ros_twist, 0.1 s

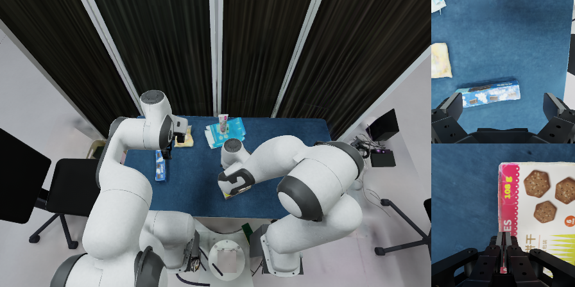R 297 -11 73, 0 0 -100, -90 -43 0, 1. L 324 247 316, -3 1 -100, -100 3 3, 85. Camera -102 39 1173, 47 2 -88, 2 -100 -1

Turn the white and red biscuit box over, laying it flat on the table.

right_twist: {linear: {x: -0.002, y: 0.004, z: -0.019}, angular: {x: 0.00, y: 0.00, z: 0.00}}
right_gripper: {position: 0.000}
left_twist: {linear: {x: 0.000, y: 0.000, z: 0.000}, angular: {x: 0.00, y: 0.00, z: 0.00}}
left_gripper: {position: 0.085}
